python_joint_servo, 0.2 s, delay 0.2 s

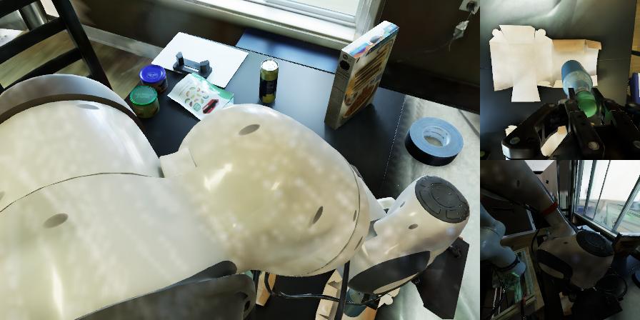R joints -16 3 -35 -145 3 148 -128, 289 -359 200, 0 0 -100, -97 24 0, 26. Camera 0 -175 955, 56 14 -81, 24 -97 0
arm.servo_j([-0.281, 0.058, -0.605, -2.527, 0.056, 2.575, -2.239])
arm.gripper.move(0.026)

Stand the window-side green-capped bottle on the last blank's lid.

arm.servo_j([-0.289, 0.153, -0.581, -2.531, 0.162, 2.680, -2.324])
arm.gripper.move(0.000)
